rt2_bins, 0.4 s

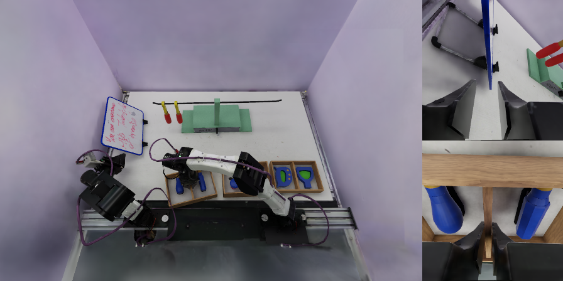R 139 110 40, 7 2 -100, 24 -97 0, 8. L 265 444 102, 99 4 -13, 11 -76 64, 30. Camera -165 7 950, 52 1 -86, 0 -100 -1

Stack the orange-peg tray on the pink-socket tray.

0 128 129 170 128 128 128 255 128 128 128 128 128 128 168
